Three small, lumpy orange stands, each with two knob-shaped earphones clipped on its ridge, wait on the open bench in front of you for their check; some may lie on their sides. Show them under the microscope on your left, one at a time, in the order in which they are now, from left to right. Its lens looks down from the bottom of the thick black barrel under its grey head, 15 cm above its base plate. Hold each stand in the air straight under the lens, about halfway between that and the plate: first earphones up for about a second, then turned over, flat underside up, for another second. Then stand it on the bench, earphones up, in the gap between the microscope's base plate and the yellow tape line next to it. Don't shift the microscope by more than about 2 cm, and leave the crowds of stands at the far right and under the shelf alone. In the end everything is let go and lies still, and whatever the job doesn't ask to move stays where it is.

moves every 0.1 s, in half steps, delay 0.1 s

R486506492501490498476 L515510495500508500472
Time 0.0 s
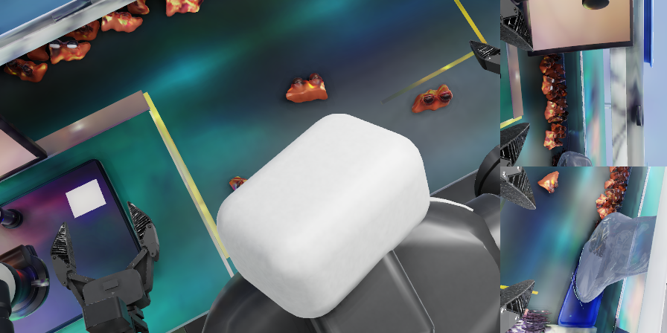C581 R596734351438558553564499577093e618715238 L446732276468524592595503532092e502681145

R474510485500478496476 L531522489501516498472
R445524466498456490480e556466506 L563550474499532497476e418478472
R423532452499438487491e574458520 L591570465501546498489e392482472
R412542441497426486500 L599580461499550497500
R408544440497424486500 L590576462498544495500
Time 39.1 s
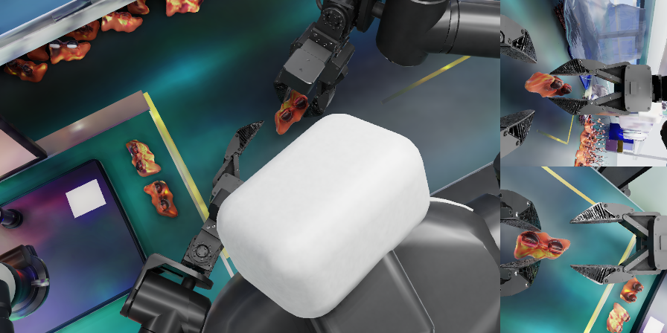C581 R524759319476591465416499555038e621691319 L519759312551522583585502448063e455718180

L517508531
L514506519
L506504507
hold
hold
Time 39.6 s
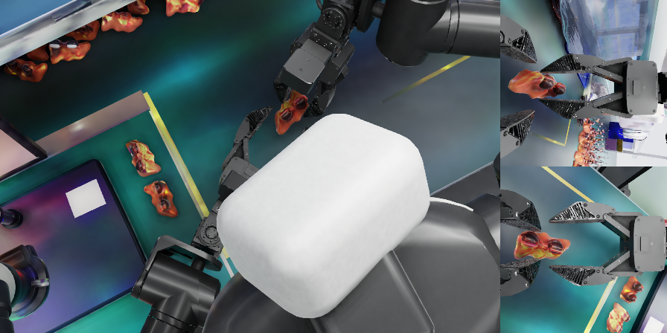C581 R524759319476591465416499555038e621691319 L522760318551521583585502447063e458722185

hold
L500502500500500500460
L501502503500500500460
L501502503500500500460
L504498500500500500462
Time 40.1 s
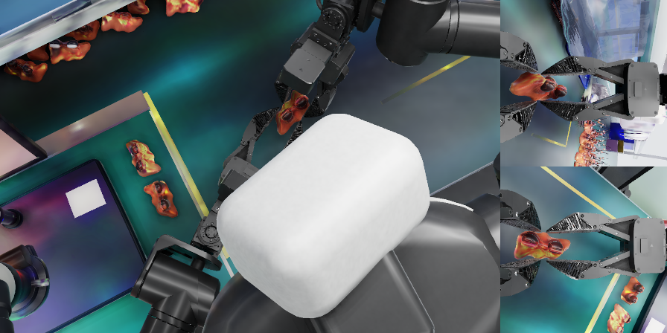C581 R524759319477591465416500554038e621691319 L522760318551522583585503447039e458722186

L504498500500500500462
L504498500500500500462
L504498500
L504498500
L504498500
L504498500
L504498500
L504498500
R500498500500500500532 L504498500
R500496500500500500532 L504498500
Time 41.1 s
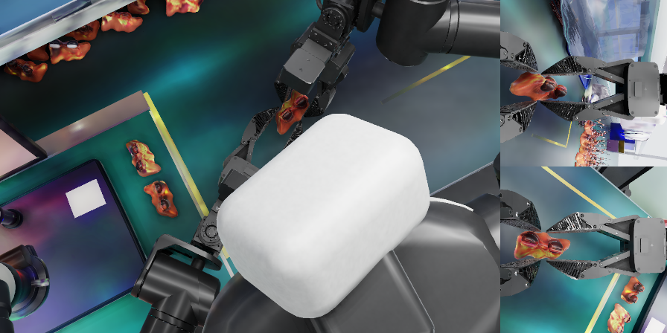C581 R524759319477591465416500555038e621691319 L522760318551522583585503447039e458722186

R500496500500500500529 L503498499
R500498500500500500514 L498500499
R503490503500500500505 L483502489500494500490
R506480507 L468504478500490500490
R518458519501502498500 L435508453498478499490
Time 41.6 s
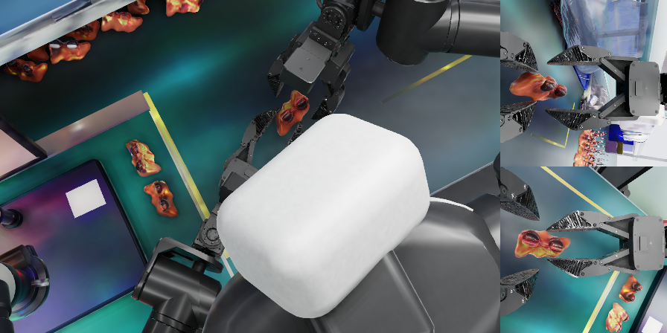C581 R524758319476591465416499554068e622690319 L521760317549521584586503449039e458721183

R526442526501504498500 L406510434498470499490
R544448529502514501500 L394516416498466499490
R563460525500522500500 L389516414498464499490
R573474518501524498500 L391516413496464498490
R565480515501522498500 L389516412496464498490e509440432
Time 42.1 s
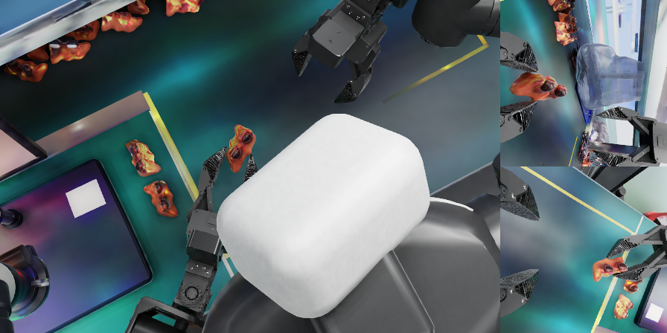C581 R534746324472590467423499563068e631680317 L497761300524520595597502475039e455709166

R549488508501514498500 L389518412496464498490e517444440
R534494506501510498500 L385520412496462498490
R516498498 L385518412496464498490
R507500499 L387518413496466500490
L386516415497466501490
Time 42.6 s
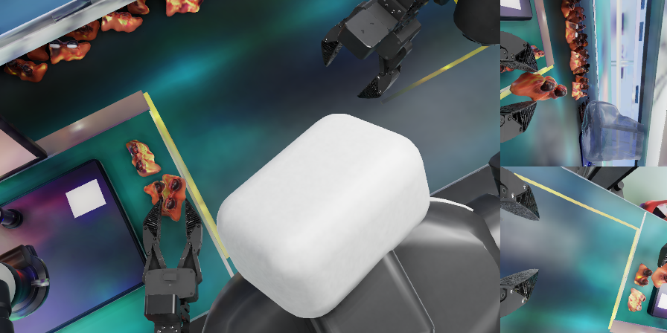C581 R542744326470591471429499571068e639669313 L469764279493521597600499507039e458696154

L385514417497466501490e522470474
L383516418497468501490e523474477
L380514419497468501490
L381512422497470501490
L382510424499472502490
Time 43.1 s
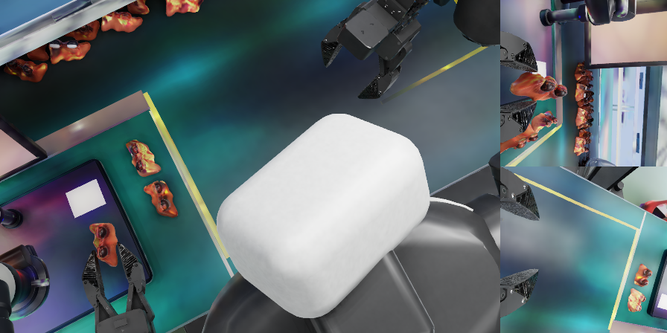C581 R542744326470591471429499571068e639669313 L440767259466523591593499535039e461690149

L392510431499474502490
L405510438499478502490
L435506458499486502490
L458504471499490502490e510498496
L481500488e510498496
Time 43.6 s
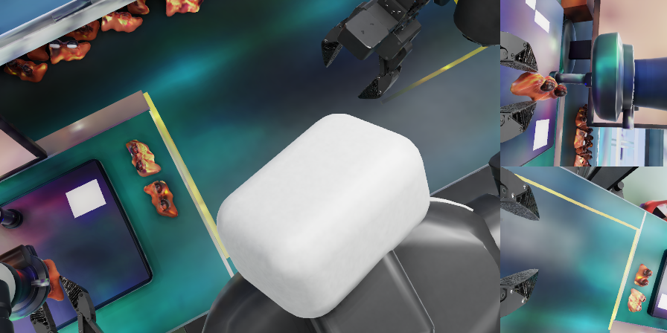C581 R543744326470591471429499571068e639669313 L418769244449523583585499552039e461688148

L490500493
L494500498
L494500498
L494500498
L496500498
L499500497
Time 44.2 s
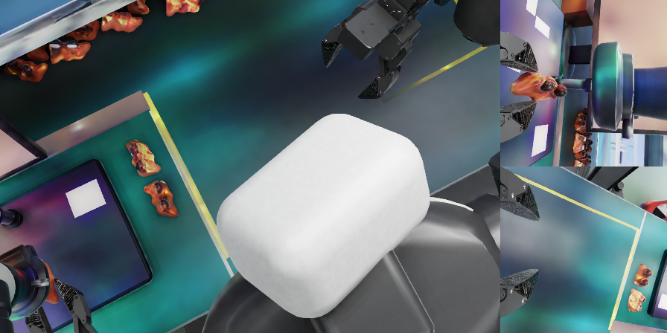C581 R543744326470591471429499571068e639669313 L417769243448522582585499553039e462688147

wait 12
L494498498488506519490
L489498495477510538490
L481498494465514563490
L479498493455518581490
L477492493451518590490
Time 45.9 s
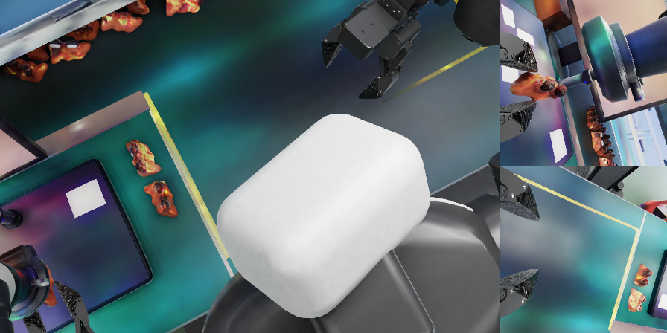C581 R543744326470591471429499571068e639669313 L416769242448521583582539541039e463687147

L480486496451518595490e527490488
L486482498451518595490e535494489
L486482498451516595490
L490480502451514595490
L496480505450512594490
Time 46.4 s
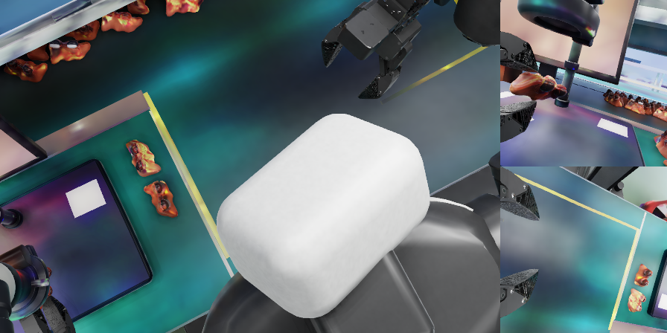C581 R543744326470591471429499571068e639669313 L412765241448515584519598495038e469686145

L506484507450510592490
L508484508450510592490
L510490507450510592490
L510492507450508594490
L512498507451506590490
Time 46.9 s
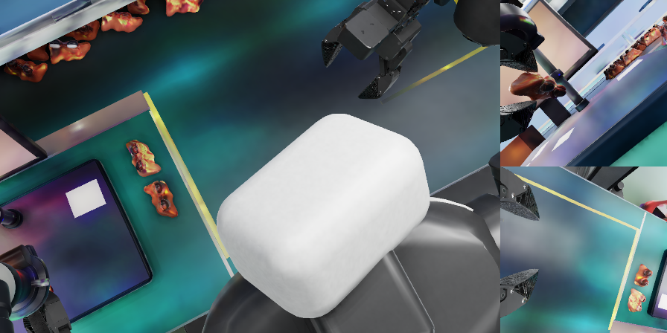C581 R543744326470591471429499571068e639669313 L414760243447508585438564455038e476691147

L510498507452504588490
L504500502465502568490
L494498498475500550490
L492498499490498524490
L490496498500496506490
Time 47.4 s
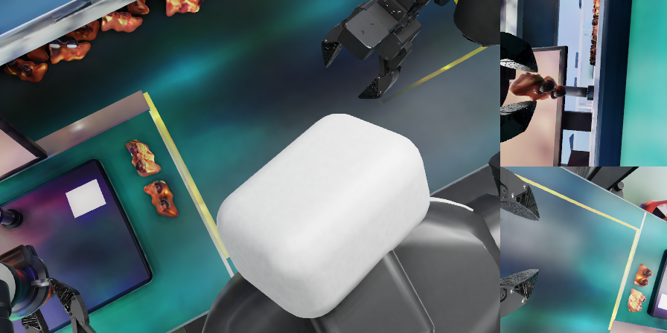C581 R543744326470591471429499571068e639669313 L418761245448505585415501447038e483699151

L495496502
L497496503
L498496504
L499496502
L499496502e490498498
Le490498498
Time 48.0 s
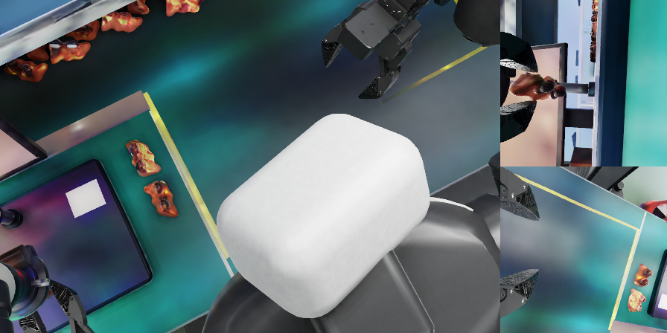C581 R543744326470591471429499571068e639669313 L417761245446504584416500446038e483700152

L503500503
hold
hold
hold
hold
hold
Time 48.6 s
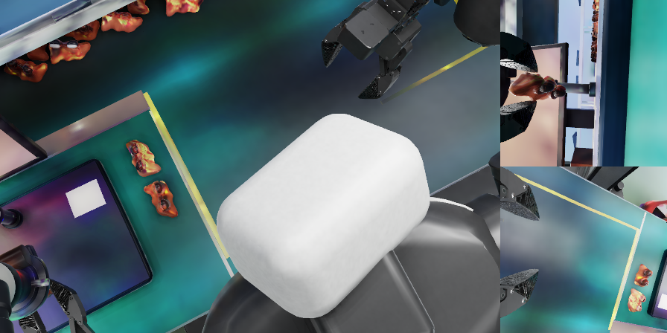C581 R543744326470591471429499571068e639669313 L417760245446504584416500446038e482699152

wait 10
L506502500507500488490
L514502504513498475490
L533504514525498450490
L546506519538496429490
L561506526546498417490
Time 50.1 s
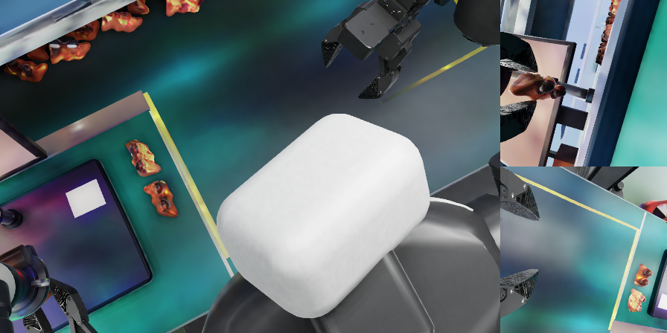C581 R543744326470591471429499571068e639669313 L419761245444506583422530445038e480697150

L563506526547496414490
L563502526547496414490
L563502525547494414490
L564500523549492414490
L567500522548490416490
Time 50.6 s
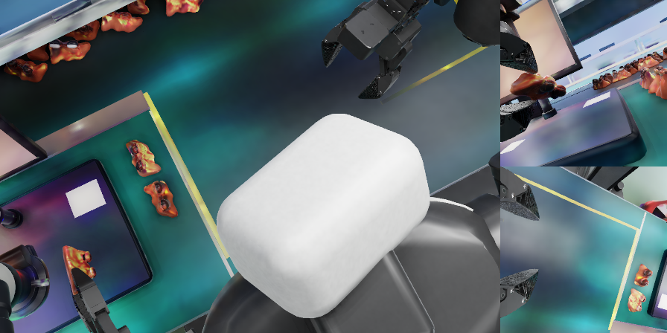C581 R543744326470591471429499571068e639669313 L432763250446514583477593470038e478691146

L569504521548488416490
L572506520548486416490
L576508521548484416490
L578508520548482416490
L578512520548482416490
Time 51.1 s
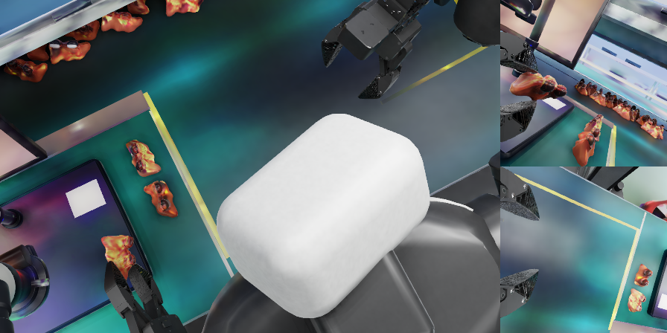C581 R543744326470591471429499571068e639669313 L450766255448518583553584515038e480690146

L579514518548484418490
L577526517544484421490
L578536516541484424490
L568562514531488442490
L559586510523490455490
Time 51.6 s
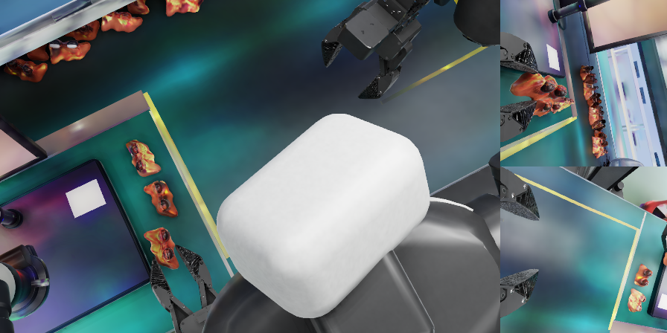C581 R543744326470591471429499571068e639669313 L469773259449521584586518548038e485699151

L533574510513494475490
L514550513504498491490e496544542
L499528508e483526525
L499514508
L498506504
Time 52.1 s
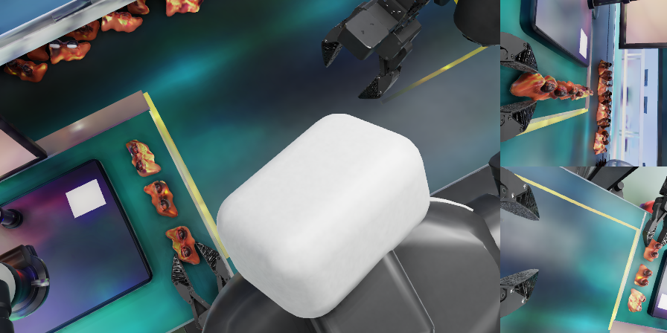C581 R543744326470591471429499571068e639669313 L475787260450523583586500551038e487710161

hold
hold
hold
L500498500500500500527
L500498500500500500527
L500498500500500500524
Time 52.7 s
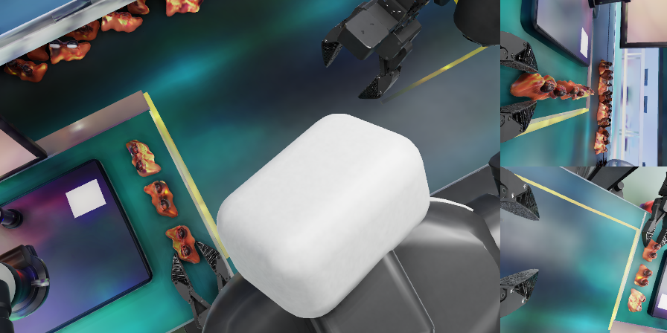C581 R543744326470591471429499571068e639669313 L475788261450523583586500551046e487711162

L501500498500500500511
L504490491
L508480486
L519456471
L524436458e487450453
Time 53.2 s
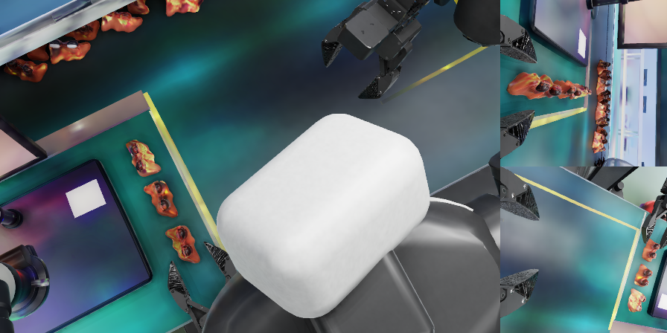C581 R543744326470591471429499571068e639669313 L476784259450523584586500551063e486708160

L525434452e488446451
L527438457
L520456469
L509474480
L501488492
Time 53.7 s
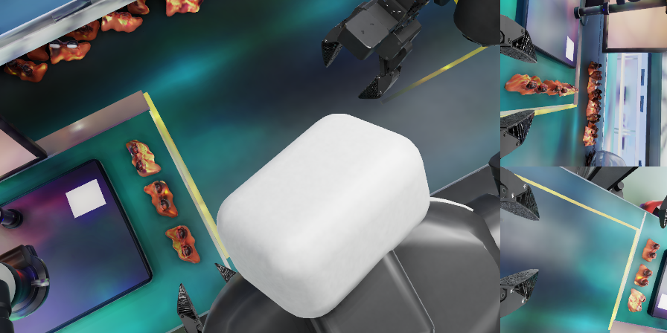C581 R543744326470591471429499571068e639669313 L482771250450523584586500551063e485698150

L499496497
hold
hold
hold
hold
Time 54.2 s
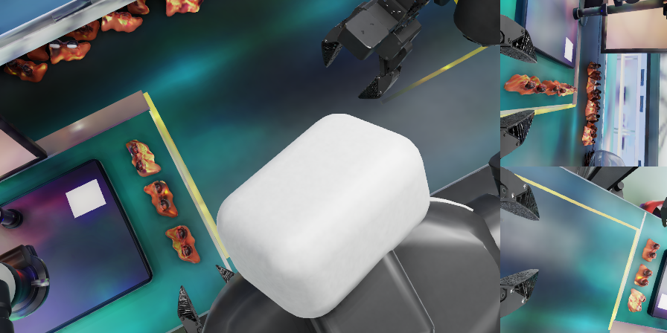C581 R543744326470591471429499571068e639669313 L482770249450523584586500551063e485696150

hold
hold
hold
hold
hold
